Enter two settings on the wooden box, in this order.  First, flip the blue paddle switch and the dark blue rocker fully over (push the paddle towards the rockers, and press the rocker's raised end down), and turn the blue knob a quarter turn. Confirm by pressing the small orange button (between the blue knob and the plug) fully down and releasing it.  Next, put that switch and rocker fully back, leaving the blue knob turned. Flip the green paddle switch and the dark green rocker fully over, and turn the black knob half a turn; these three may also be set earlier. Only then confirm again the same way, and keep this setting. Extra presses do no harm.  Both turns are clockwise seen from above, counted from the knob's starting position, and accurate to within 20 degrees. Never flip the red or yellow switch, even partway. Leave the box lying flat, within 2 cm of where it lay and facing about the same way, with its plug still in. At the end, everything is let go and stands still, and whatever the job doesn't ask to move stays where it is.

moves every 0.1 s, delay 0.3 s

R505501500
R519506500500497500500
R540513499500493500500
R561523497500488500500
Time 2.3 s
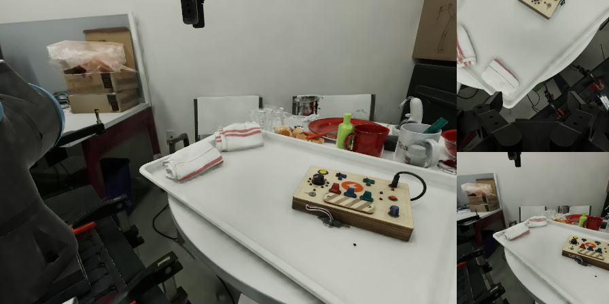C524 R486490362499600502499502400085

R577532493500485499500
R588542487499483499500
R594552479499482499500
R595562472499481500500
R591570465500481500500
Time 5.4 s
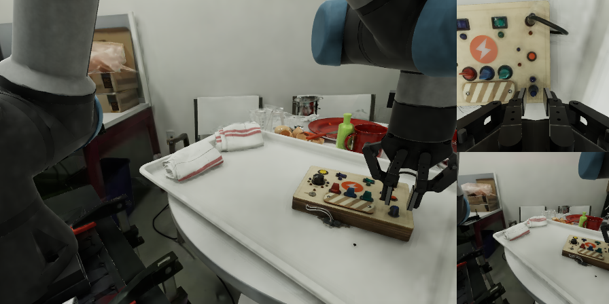C524 R566560332500600500584500446024

R498505500
R499504501
R498503501
R498502501500500500476
R499501501500500500476
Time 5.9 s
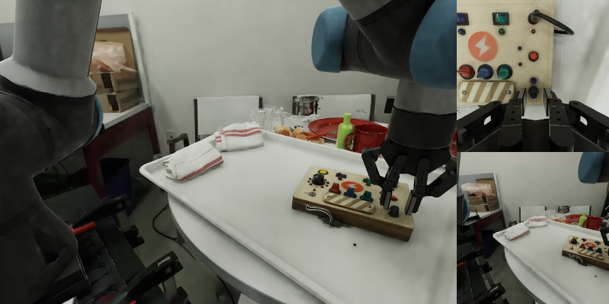C524 R566562332500600500586500448024

R499500501500500500478
R499499501500500500490
R499500501500516500489
R499500500500532500489
R499499500500552500490
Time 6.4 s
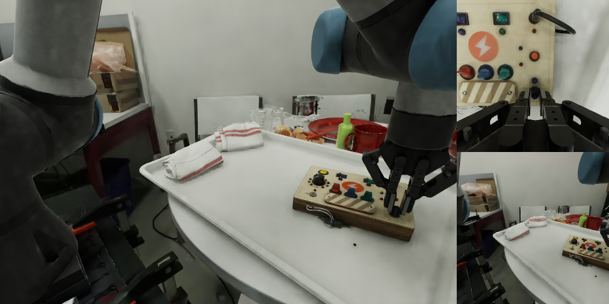C524 R566563332500600500586500448011

R499499501500560500490
R499500501500565500490
R499500500500565500490
R499499500500561500490
R499499500500558500490
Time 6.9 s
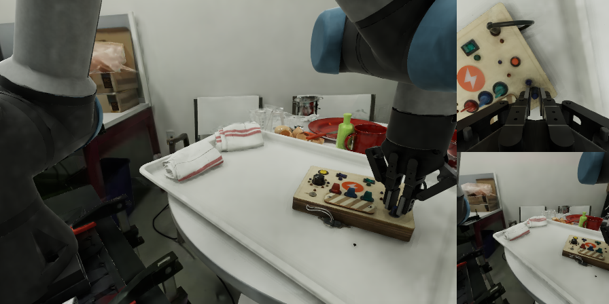C524 R566563332500600500537500407011

R499500500500541500490
R499500500500528500490
R499499500500511500514
R499499500500505500513
R499499500500500500513
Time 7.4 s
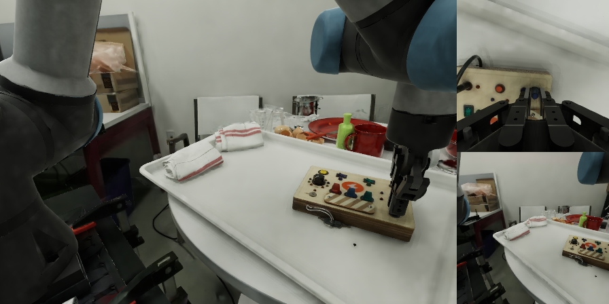C524 R566563332500600500454500411011

R499498500
R500493500
R500487500
R500488500500500500476
R501492500500500500476
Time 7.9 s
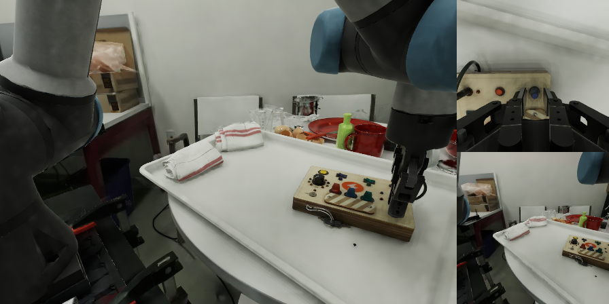C524 R565562332500600500448500415024

R501496500500500500477
R502497500500500499493
R502498500
R502498500
R501498500
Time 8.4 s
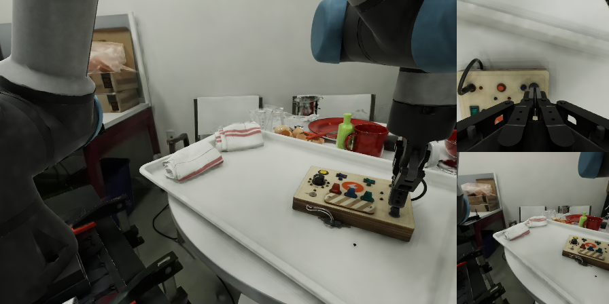C524 R565560332499600500448500415001

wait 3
R493502509
R480506524
R473508530
R482505520
R493502507
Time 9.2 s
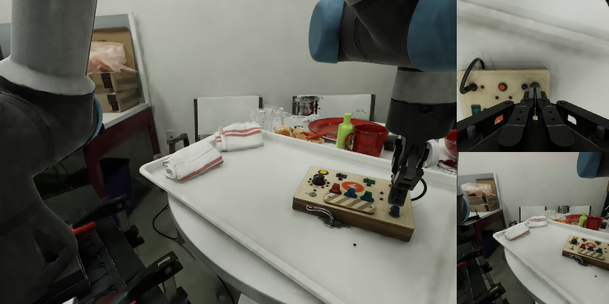C524 R564560334500600500448500415001

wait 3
R501501503
R502500506
R504501508
R504502508
R503503506
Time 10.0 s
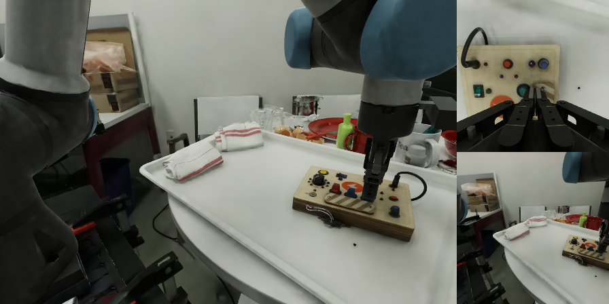C524 R559561340500600500448500415001

R502503504
R501503502
R501503502
R495502497
R490502494
